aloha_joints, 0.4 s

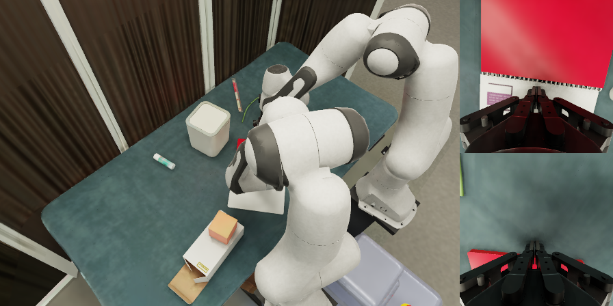R joints 5 21 7 -138 13 155 0, 457 -134 21, -10 12 -99, -71 -71 -2, 1. L joints -20 13 -9 -159 7 176 -36, 335 40 23, 5 -6 -100, -71 -71 1, 1. Camera 1 499 1107, 39 -36 -85, -68 -74 0
[-0.358, 0.232, -0.155, -2.771, 0.123, 3.078, -0.630, 0.01, 0.087, 0.373, 0.124, -2.414, 0.231, 2.705, -0.008, 0.01]

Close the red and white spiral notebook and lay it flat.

[-0.358, 0.233, -0.155, -2.770, 0.123, 3.078, -0.630, 0.00, 0.081, 0.373, 0.126, -2.412, 0.231, 2.706, -0.013, 0.00]
